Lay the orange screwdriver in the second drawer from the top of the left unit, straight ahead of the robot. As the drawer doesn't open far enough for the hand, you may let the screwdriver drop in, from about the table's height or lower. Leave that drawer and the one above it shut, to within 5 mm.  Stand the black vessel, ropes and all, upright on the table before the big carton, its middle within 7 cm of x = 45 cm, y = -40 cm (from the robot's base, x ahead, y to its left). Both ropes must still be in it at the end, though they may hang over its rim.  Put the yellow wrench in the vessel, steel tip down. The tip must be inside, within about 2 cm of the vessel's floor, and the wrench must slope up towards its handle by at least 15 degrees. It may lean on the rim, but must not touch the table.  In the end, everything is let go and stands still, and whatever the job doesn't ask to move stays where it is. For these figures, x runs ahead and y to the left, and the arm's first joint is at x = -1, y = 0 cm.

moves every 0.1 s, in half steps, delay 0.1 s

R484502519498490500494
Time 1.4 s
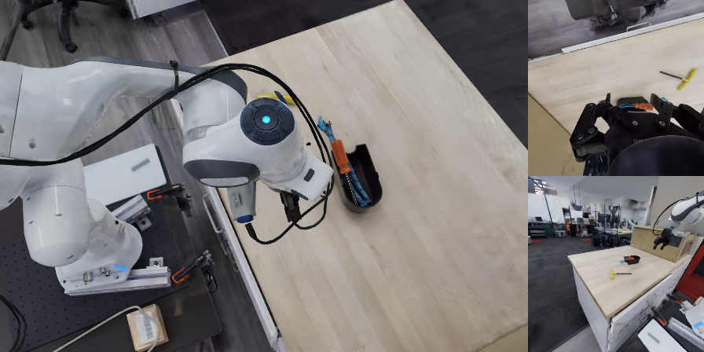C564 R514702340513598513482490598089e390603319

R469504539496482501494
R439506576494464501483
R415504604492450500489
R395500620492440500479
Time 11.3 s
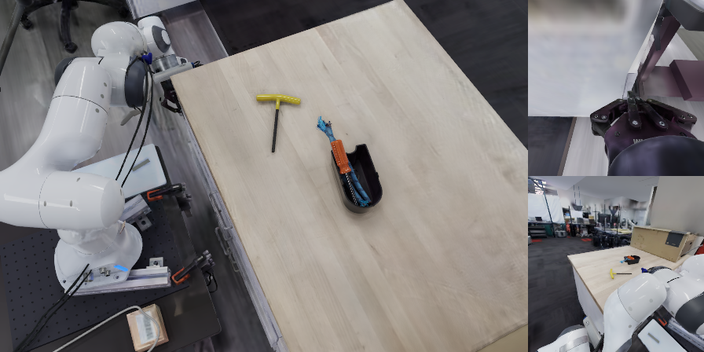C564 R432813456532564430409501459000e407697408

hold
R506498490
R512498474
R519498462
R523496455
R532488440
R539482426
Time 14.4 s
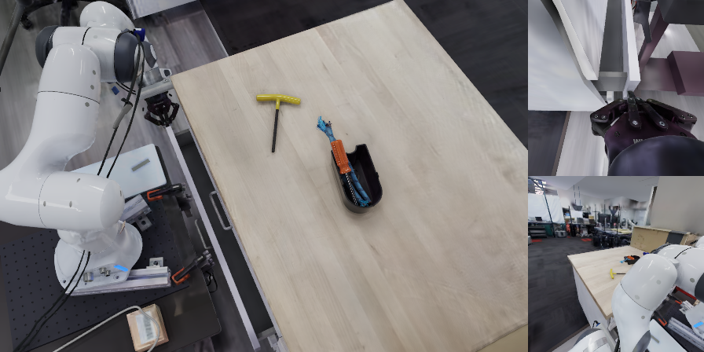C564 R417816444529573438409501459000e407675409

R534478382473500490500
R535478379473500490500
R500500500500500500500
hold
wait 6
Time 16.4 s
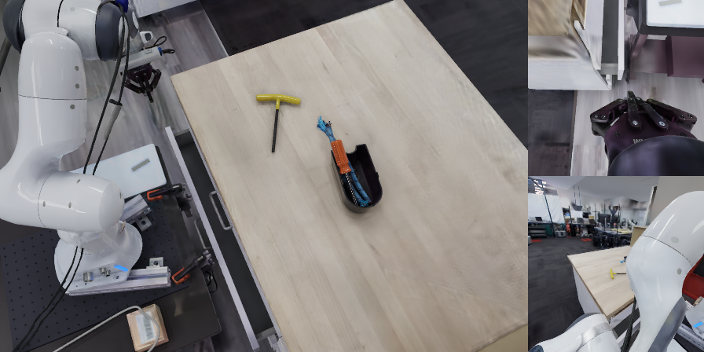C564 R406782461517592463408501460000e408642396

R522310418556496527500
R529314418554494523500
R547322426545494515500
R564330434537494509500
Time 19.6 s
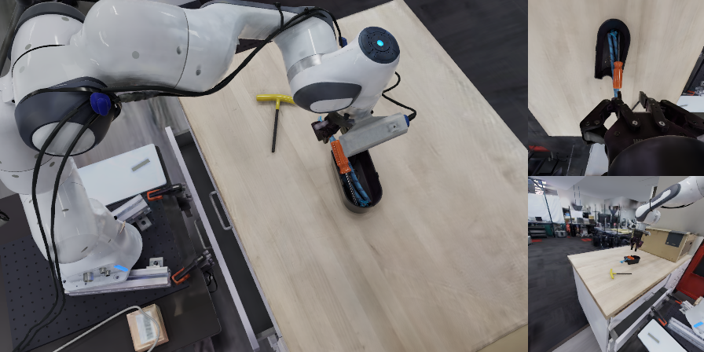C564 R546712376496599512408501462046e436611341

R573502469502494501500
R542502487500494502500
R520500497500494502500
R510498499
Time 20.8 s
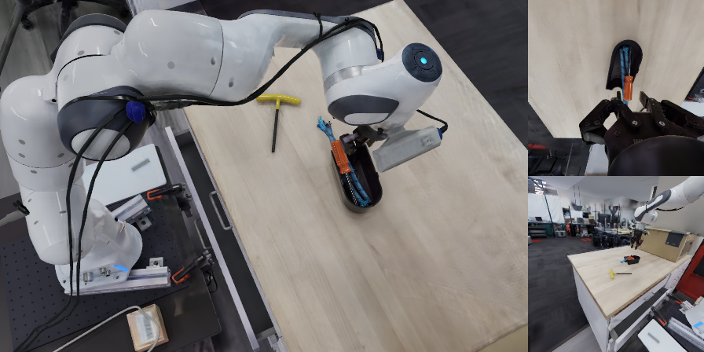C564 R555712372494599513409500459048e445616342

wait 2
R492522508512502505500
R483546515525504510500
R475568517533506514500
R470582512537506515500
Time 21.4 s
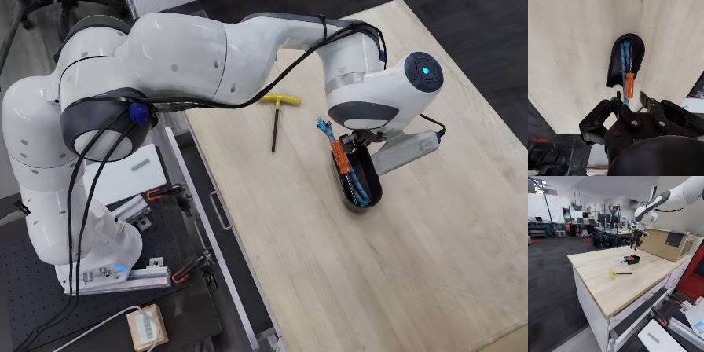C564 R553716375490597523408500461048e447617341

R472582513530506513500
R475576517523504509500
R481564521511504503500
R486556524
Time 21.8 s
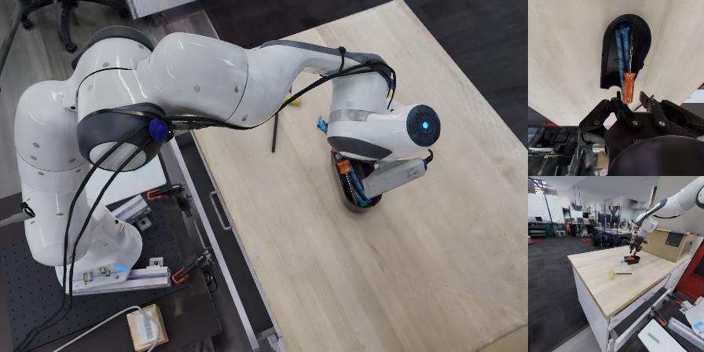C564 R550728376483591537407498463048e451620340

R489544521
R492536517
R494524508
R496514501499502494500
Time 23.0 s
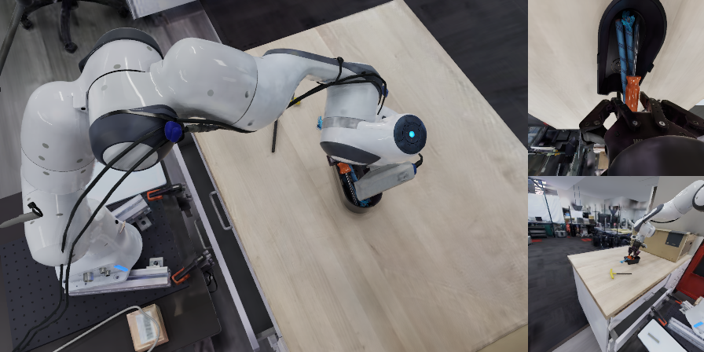C564 R549735380485592537407500463048e453621341

R496492499
R498494500
hold
hold
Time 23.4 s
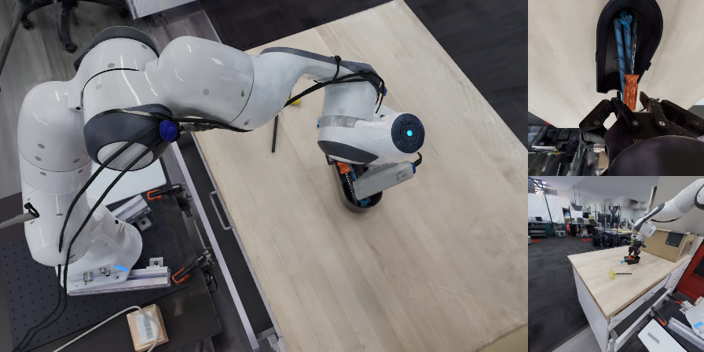C564 R548734379486592538407500464048e452620341

hold
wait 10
R502502500500500500460
R502502500500500500460
R502502500500500500460
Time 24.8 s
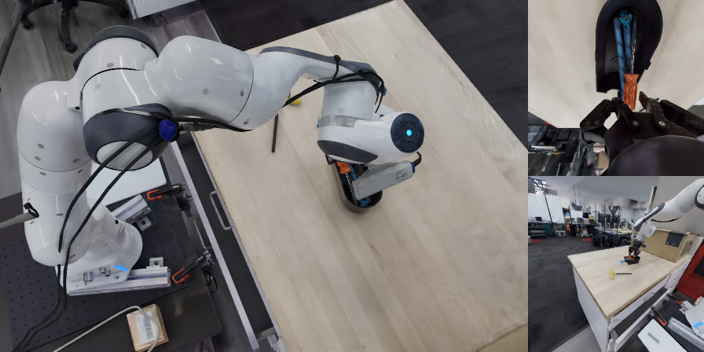C564 R548734380485592538407500463035e451620341

R502502500500500500465
R502502500500500500470
R502502500500500500471
R502502500500500500471
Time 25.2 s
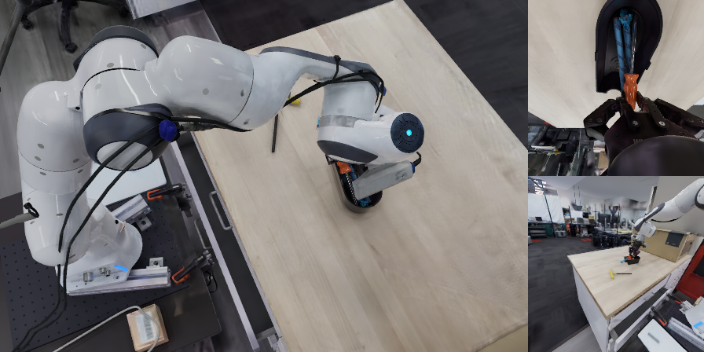C564 R548734380485592538407500463029e451620341

hold
R502484500
R502468500
R502428500
R500390498
R463374509
R426372517494500501490
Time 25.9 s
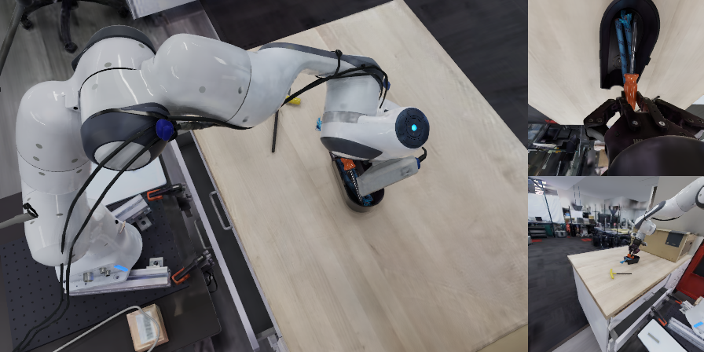C564 R550726381487591539407502463029e448618340

R378412531490500502490
R339452541488500501490
R314486548488500501490
R309504545487500497490
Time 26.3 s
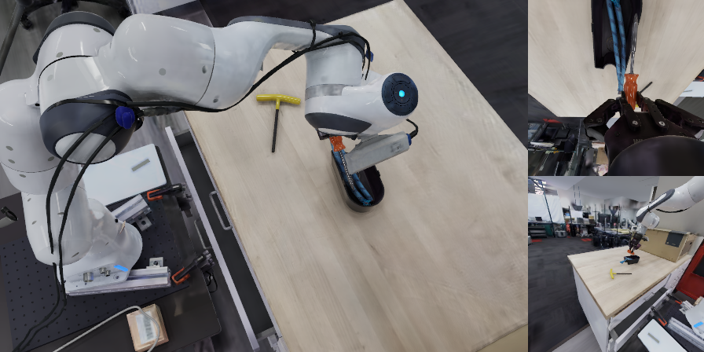C564 R536716389486592536408501462029e437611339

R310508541487500497490
R312506538486502495490
R317502535486502493490
R319502534488502493490
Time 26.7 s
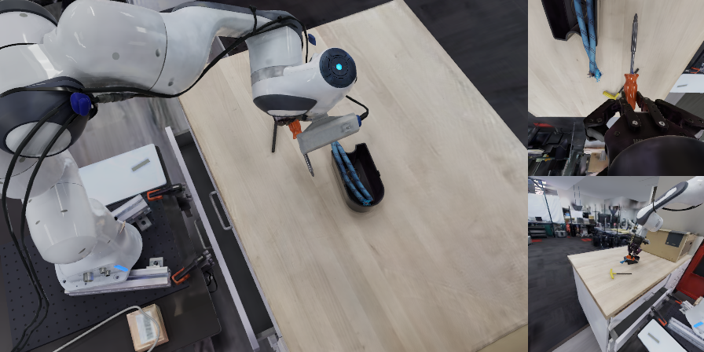C564 R511720399486594531408499461029e422605337

R321502534487502491490
R325502533487502491490
R328504532487502491490
R330504531487502491490
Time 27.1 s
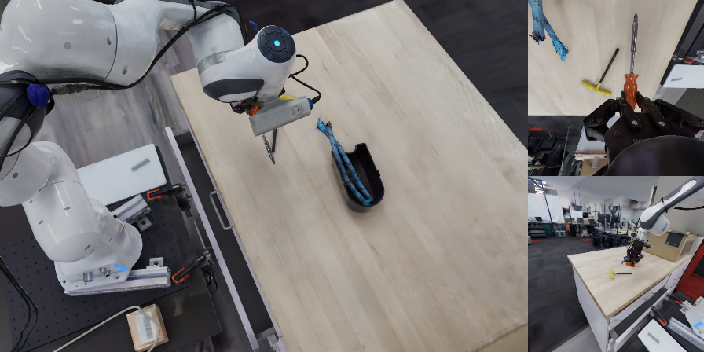C564 R487722408487596526409498460029e408603333

R334506530487502489490
R338506529487502489490
R340508529489502488490
R344508530489502488490
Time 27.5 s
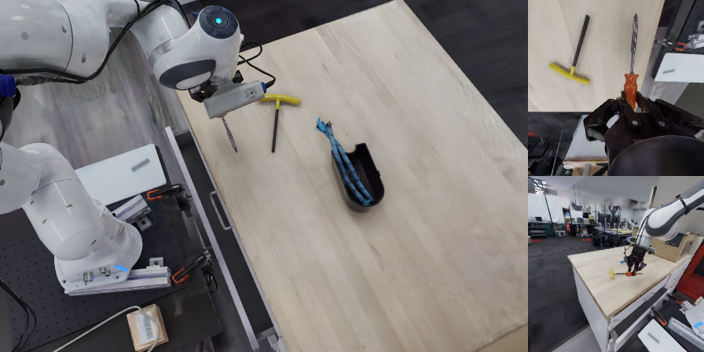C564 R462725417488597521409498458029e398602330

R360528526491504490490
R375546522492504492490
R413576506494504493490
R445598496497506495490
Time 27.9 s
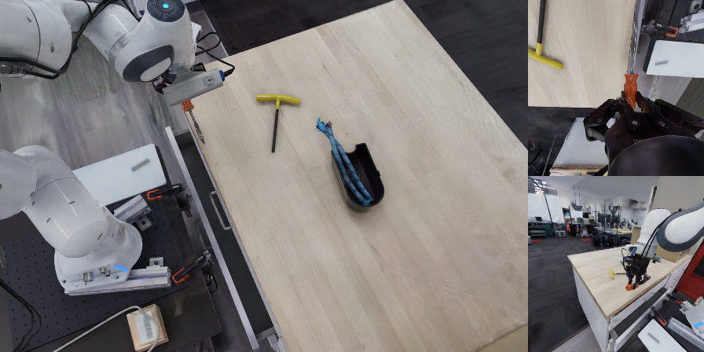C564 R442730423492598517410500457029e394602330

R474612488497506497490
R488620486
R494602491
R495582497
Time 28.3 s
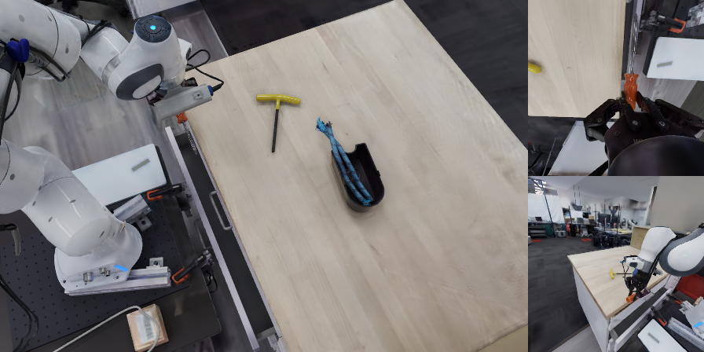C564 R439746421494599516409501460029e400603338

R494550500
R494524501
R495504505
R496494507
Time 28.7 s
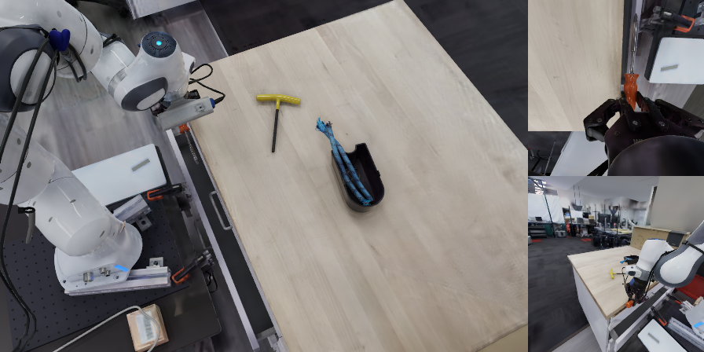C564 R439753421493599515408500460029e406604344

R498494507
R497494503
R498496500
R500498498
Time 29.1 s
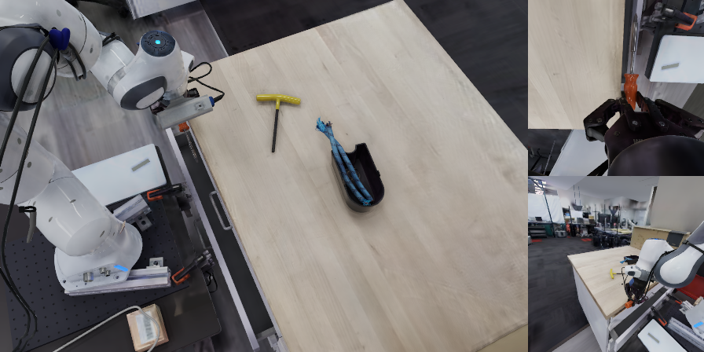C564 R438753422493599516409500460029e406604344

R499498496
R501498496
R501498496
R501498496
R501498496
R501498496
R501498496
R501498496
R501498496
R501500496
R501500496
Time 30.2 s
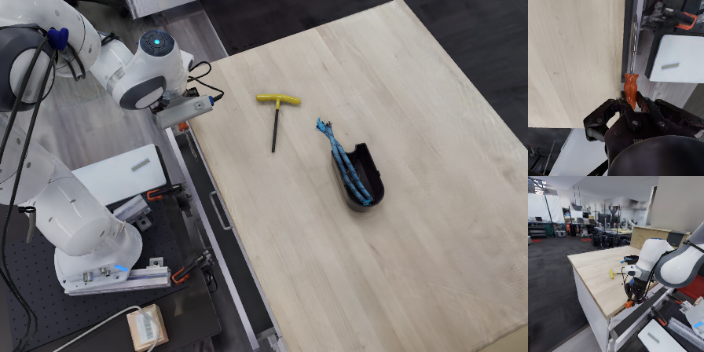C564 R438752422494599516409501460029e405604344

hold
hold
hold
hold
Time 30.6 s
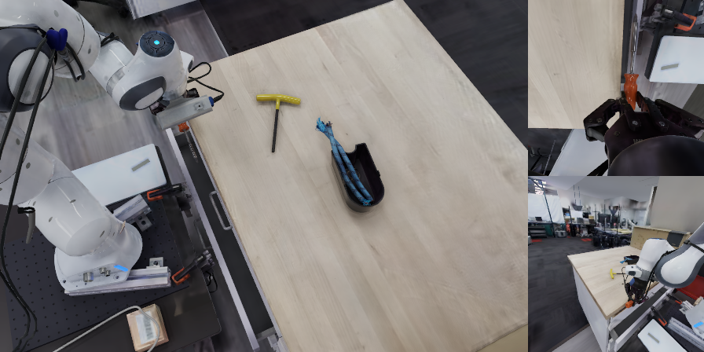C564 R439752421494599516408501460029e405604344

hold
R498500500500500502517
R498500500500500502517
R498500500500500500517
R498500500500500500510
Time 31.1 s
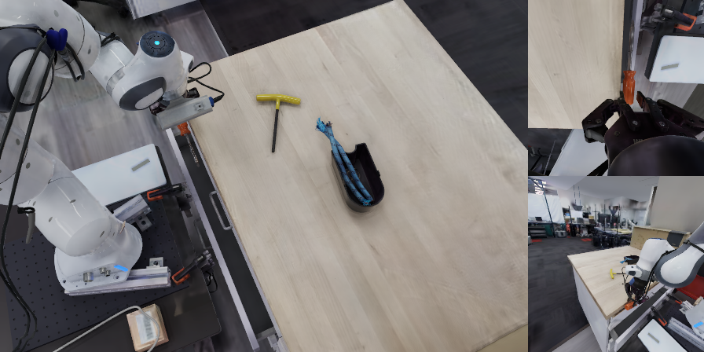C564 R439752421494599516408501460045e405604344

hold
hold
hold
hold
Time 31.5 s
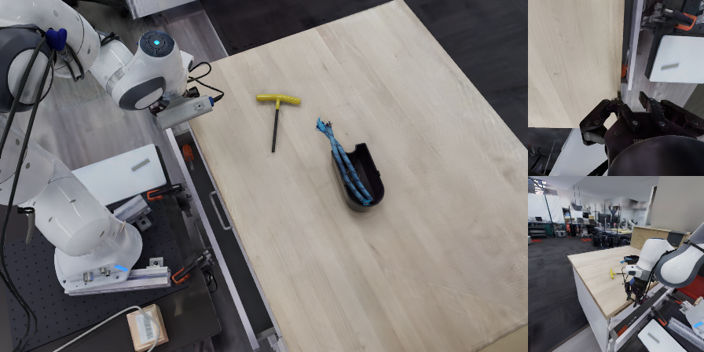C564 R439752421494599516409501460046e405604344

hold
hold
hold
hold
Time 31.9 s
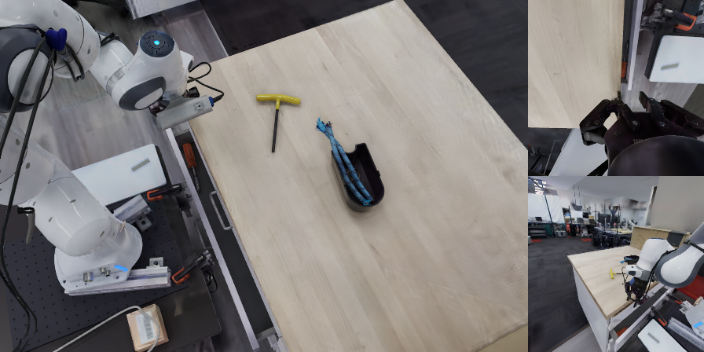C564 R438752421494599516409501460046e405604344

hold
R480496503495490497500
R463490508488482495500
R431488514478466487500
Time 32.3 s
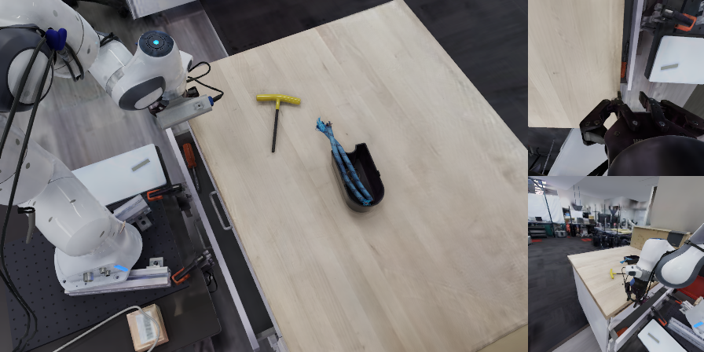C564 R437752421494599514410501456046e404604344

R411486523473456482500
R408504534471450476486
R414526543473448474486
R425558552475446473474
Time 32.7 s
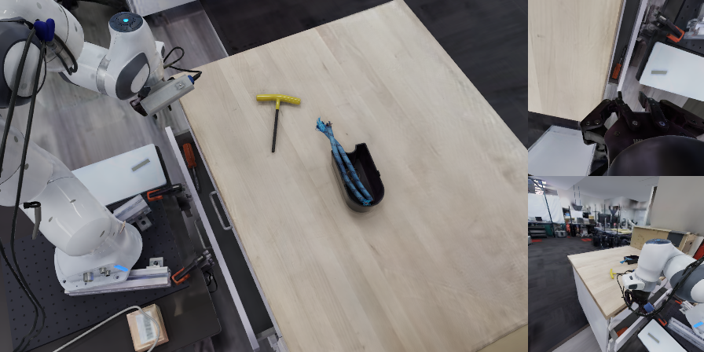C564 R424752424505600500425504434033e404604346

R431588561473446476484
R436612566473448476473
R441628569471452474481
R455640559468462465485
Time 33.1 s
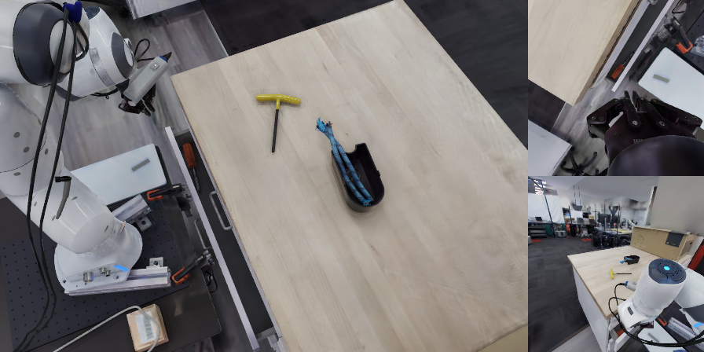C564 R414762429523597491449504414005e409610360

R468650552468470455495
R481656540470480446500
R492660533472486439500
R501668527474490441500
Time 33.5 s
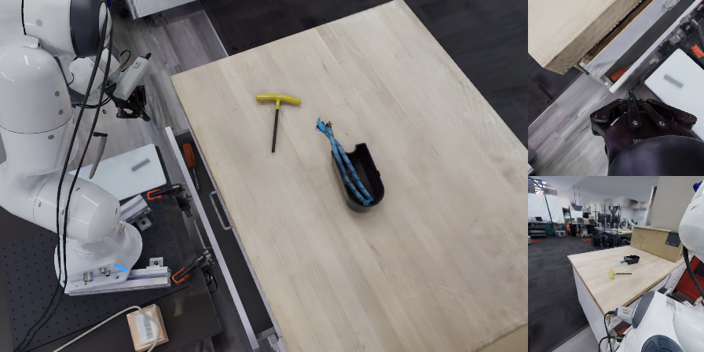C564 R409779432547586481463500407000e409625383

R506676525479492441500
R514680521484496453500
R520680520490498461500
R535650524495498472500
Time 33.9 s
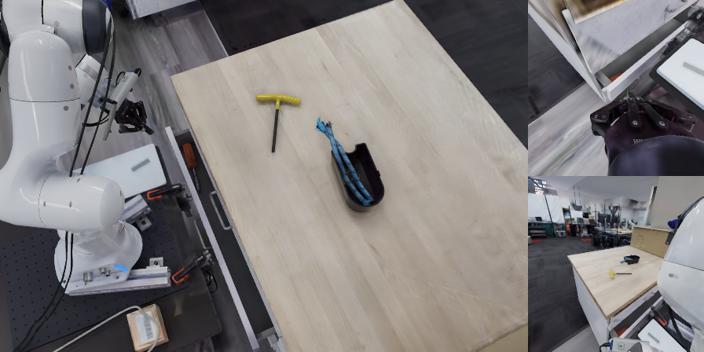C564 R408800432566571474466498406000e401647400

R549618529497500480500
R554576534500500485500
R553544536501498489500
R553526536502496491500
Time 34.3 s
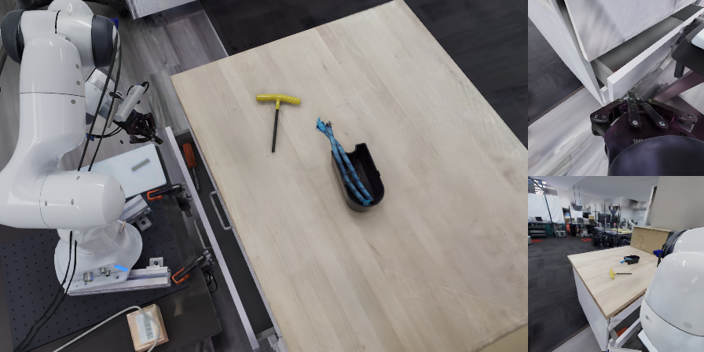C564 R414813435570566472464499407000e398662406

R551518530500496494500
R563518529499496494500
R574520532499496496500
R589520539499496496500
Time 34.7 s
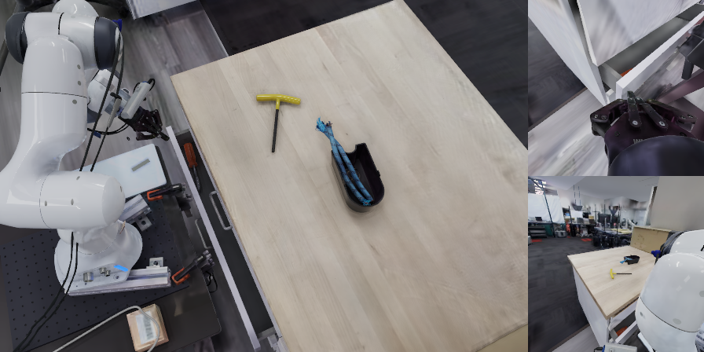C564 R418812438570565473464500407000e400663407

R598520543499494496500
R593520540499494496500
R583520534499494496500
R570522532499494496500
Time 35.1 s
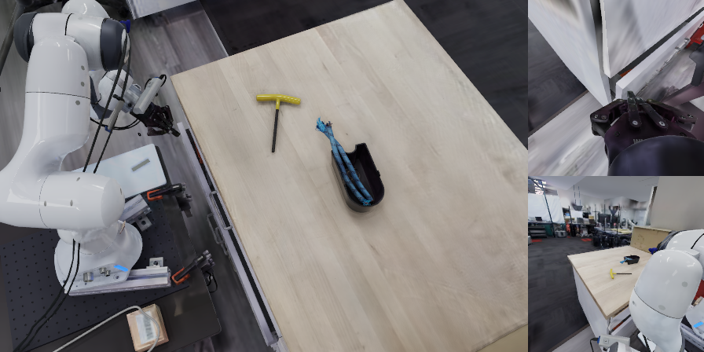C564 R428812442571565472463500407000e403664407

R561524528500494498500
R547526523500492498500
R536526518500492498500
R528526513500492498500
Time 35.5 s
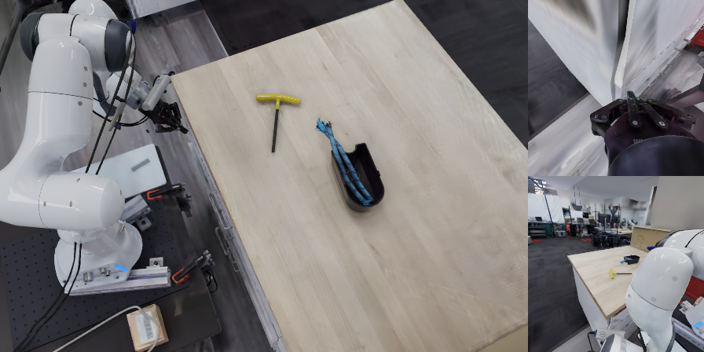C564 R433812444571565472463500407000e405664407

R524526512500494498500
R524526512500494498500
R524526512500494498500
R524524512501494498500
R524518512
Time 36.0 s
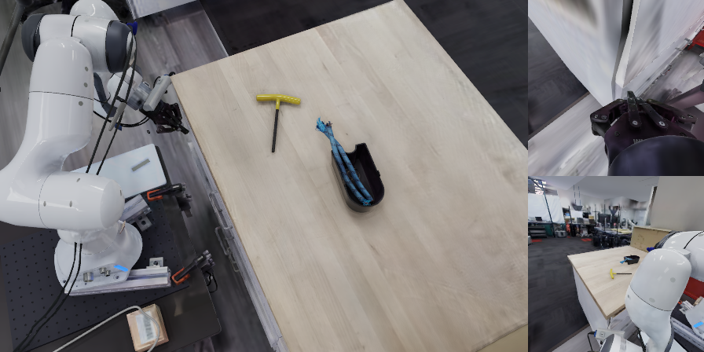C564 R433813444571565472464499407000e405666407

R524512512
R524506512
R524502512
R524500512
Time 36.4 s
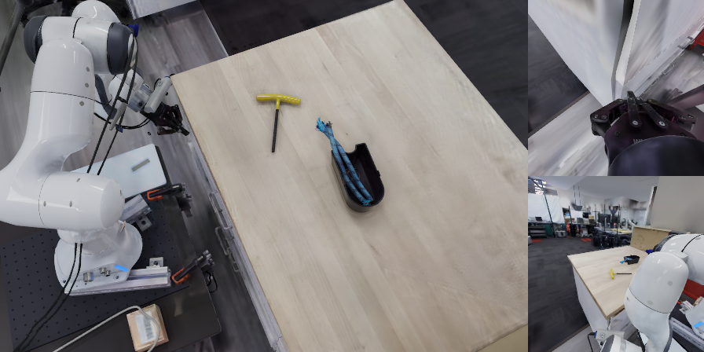C564 R433815444571565473465499406000e405667407

R524500512
R501488510
R477476508
R438446501504498501500
R399418493506498507500
R393376478511502526500
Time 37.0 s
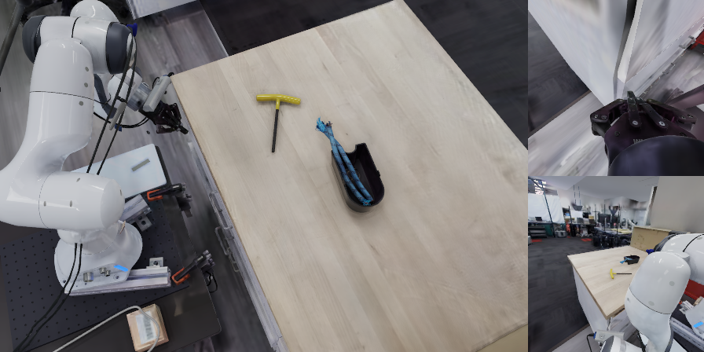C564 R429813447571566475467500406000e405662406

R404340457517508543500
R429316442523512556500
R452304428523514566500
R470298417523516566500
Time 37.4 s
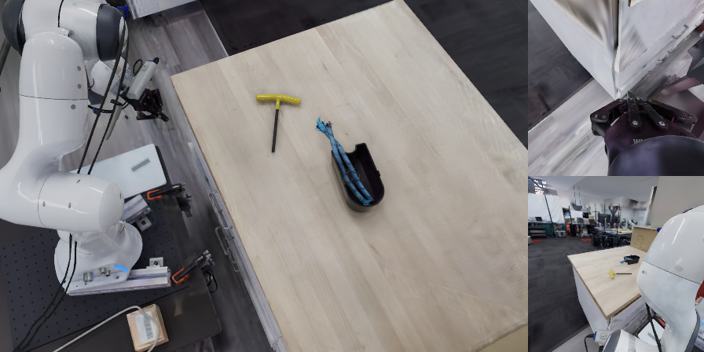C564 R416794449552583482464502407000e409643396

R476300413525518564500
R484304415525522556500
R492308420525526547500
R510316425524530537500
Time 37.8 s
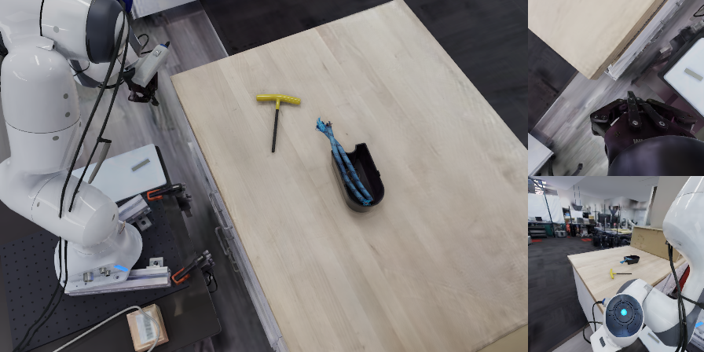C564 R415766445518598490452500412000e416618372

R523322430523532531500
R548334436518536520500
R566344444513538511500
R585360445505540505500
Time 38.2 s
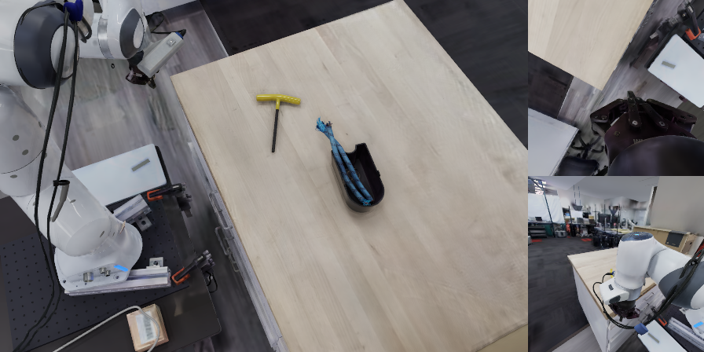C564 R422741442501600500437501422000e407606350

R593372451500540502500
R606396448496540501500
R612412446497538503500
R617444435495532505514
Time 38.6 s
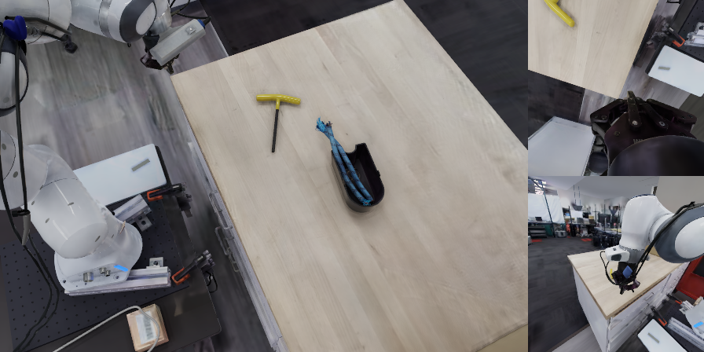C564 R442722438503600502423504436000e399603339

R619468426496528507500
R619488418496522507500
R620500413495520505494
R620508413493516506494
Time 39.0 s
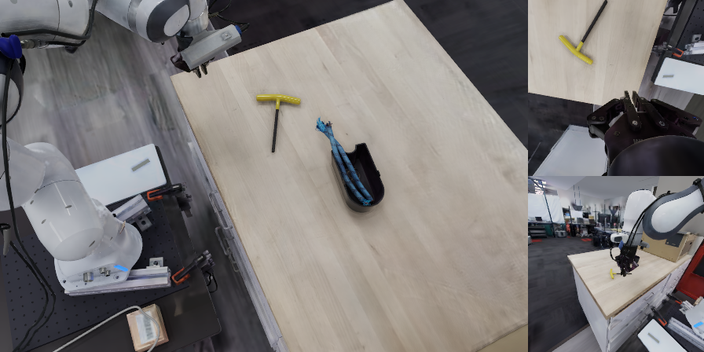C564 R465717427503600503415504447012e401602337

R619512416493514506500
R620514422494514508505
R621516425496514507500
R624516429496514507505
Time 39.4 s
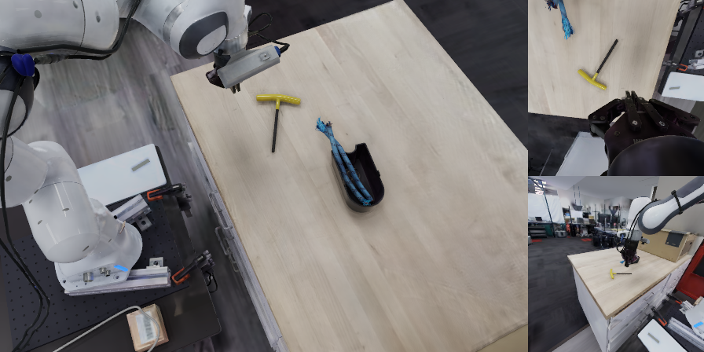C564 R487717414504600502411504454011e407603337

R625516431496514507500
R626516435496514507500
R626516437496514509500
R625516439496514509505
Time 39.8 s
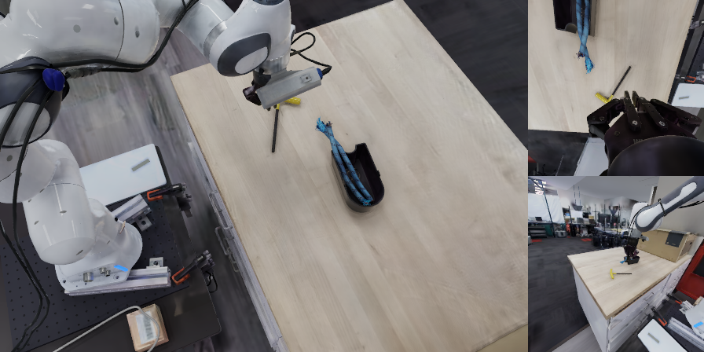C564 R510718402504600501408505461014e417604339

R627516439496514509505
R627516440496514509506
R630516442498514509500
R631516446498514509505
